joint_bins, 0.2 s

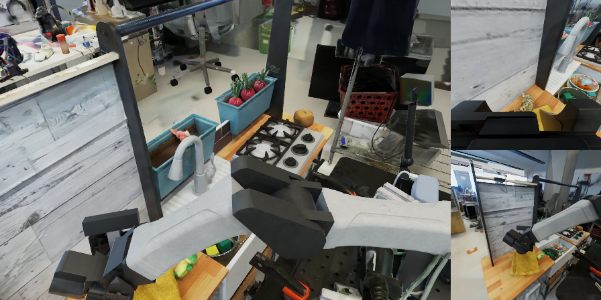R joints 38 171 133 -27 62 62, 533 246 183, 70 -58 -43, -64 -77 1, 58. Camera 132 436 777, 47 -63 -61, -80 -60 0

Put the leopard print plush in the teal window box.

124 139 137 138 127 119 227
